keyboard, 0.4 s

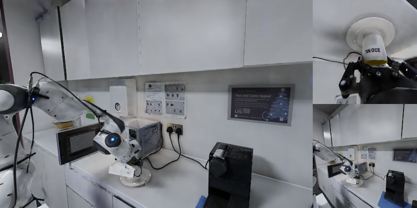R -148 484 845, 14 73 66, -97 -4 25, 82. Camera 574, 0 13 99, 100 2 0

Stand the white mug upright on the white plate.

> f4 x41
